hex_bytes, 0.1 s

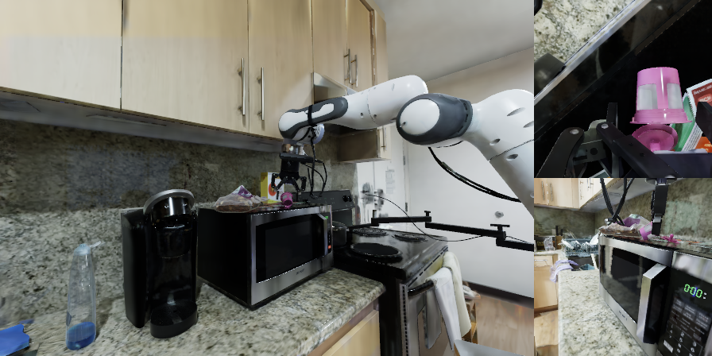R 79 50 859, -12 99 0, -99 -12 -10, 74. Camera 373, 0 -4 100, 100 2 0

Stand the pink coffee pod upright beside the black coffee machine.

80080080080080080027B
